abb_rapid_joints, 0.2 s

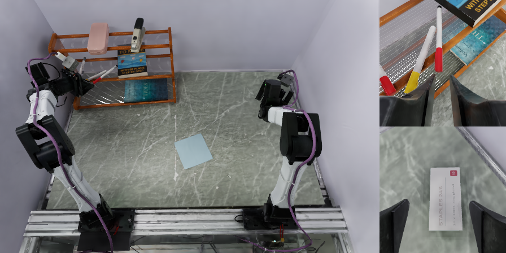R joints -3 118 69 21 27 14, 531 -403 77, 76 -50 -42, -55 -84 0, 83. L joints 27 120 99 -21 58 36, 524 416 189, 74 -58 -34, -62 -79 1, 23. Camera -135 4 952, 50 -1 -86, -1 -100 1
T_ROB_R: MoveAbsJ [-2.9,118.5,68.7,21.2,26.9,14.1], vmax, fine, tool0;
T_ROB_R: g_MoveTo 83.1;
T_ROB_L: MoveAbsJ [26.7,119.7,98.9,-20.5,57.7,36.1], vmax, fine, tool0;
T_ROB_L: g_MoveTo 22.9;

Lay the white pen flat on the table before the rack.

T_ROB_R: g_MoveTo 83.4;
T_ROB_L: MoveAbsJ [24.5,120.9,99.1,-15.0,54.0,31.5], vmax, fine, tool0;
T_ROB_L: g_MoveTo 22.1;
